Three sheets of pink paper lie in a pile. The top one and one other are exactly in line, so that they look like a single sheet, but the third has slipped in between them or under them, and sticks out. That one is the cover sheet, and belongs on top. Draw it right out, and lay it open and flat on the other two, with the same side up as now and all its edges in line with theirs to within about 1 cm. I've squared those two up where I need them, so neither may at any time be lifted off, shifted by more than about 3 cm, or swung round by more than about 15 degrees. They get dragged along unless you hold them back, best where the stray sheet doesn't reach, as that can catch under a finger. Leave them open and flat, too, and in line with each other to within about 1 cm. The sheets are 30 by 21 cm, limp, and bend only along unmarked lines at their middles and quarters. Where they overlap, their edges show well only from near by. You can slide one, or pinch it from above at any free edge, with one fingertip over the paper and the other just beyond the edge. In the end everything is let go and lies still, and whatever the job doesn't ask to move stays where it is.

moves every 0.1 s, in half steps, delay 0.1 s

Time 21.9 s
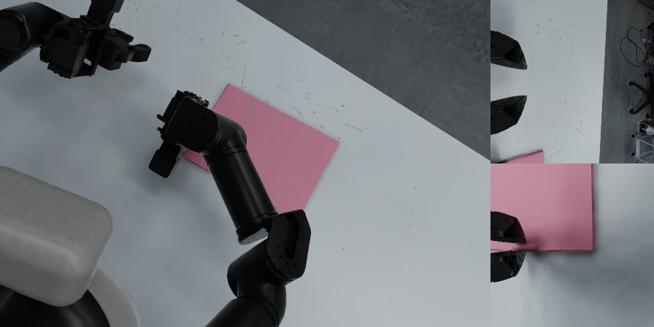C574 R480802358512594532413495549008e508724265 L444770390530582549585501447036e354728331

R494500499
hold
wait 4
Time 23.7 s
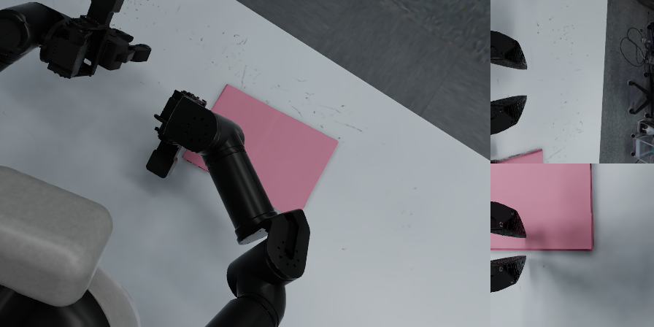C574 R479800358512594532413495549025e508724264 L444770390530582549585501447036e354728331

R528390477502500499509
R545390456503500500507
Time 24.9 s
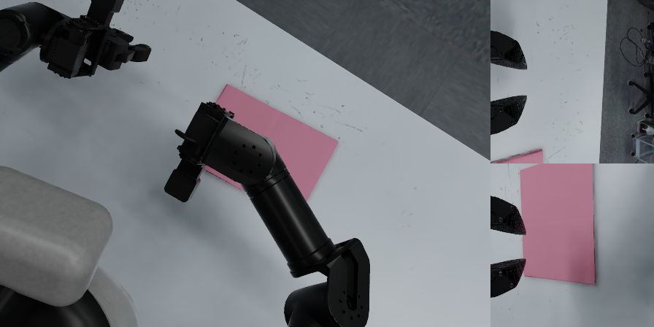C574 R493769339512594532413494549033e530716250 L444770390530582549585501447036e354728331

hold
hold
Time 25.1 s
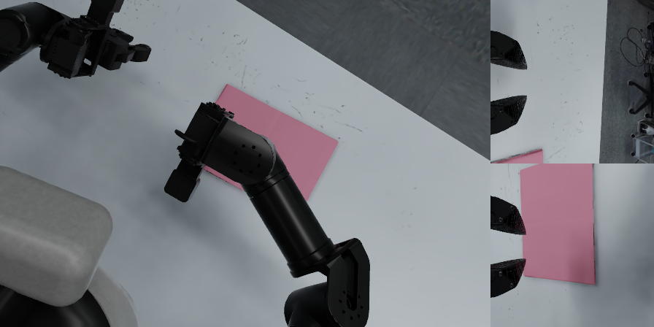C574 R493769339512594532413495549033e530716249 L444770390530582549585501447036e354728331

hold
hold
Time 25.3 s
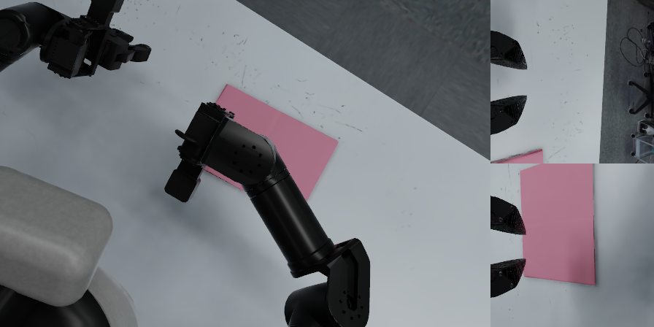C574 R493769339512594532413495549033e530716249 L444770390530582549585501447036e354728331

hold
hold
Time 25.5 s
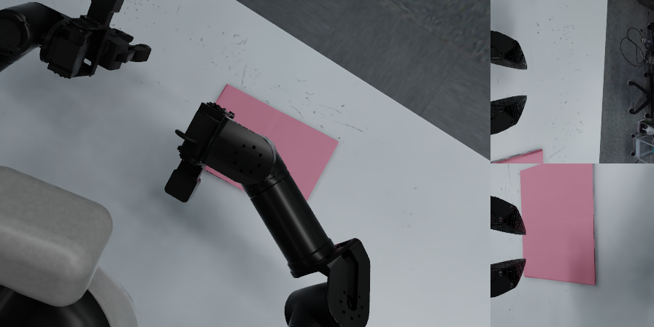C574 R493769339512594532413495549033e530716249 L444770390530582549585501447036e354728331

hold
hold
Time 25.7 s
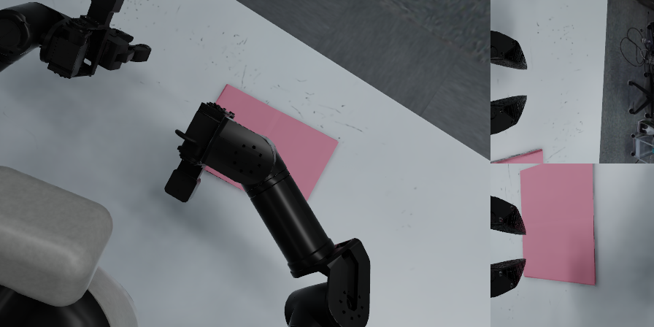C574 R493769339512594532413495549033e530716249 L444770390530582549585501447036e354728331

hold
hold
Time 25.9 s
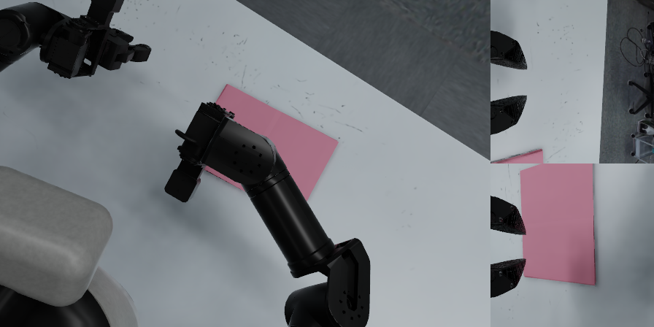C574 R493769339512594532413495549033e530716249 L444770390530582549585501447036e354728331

done
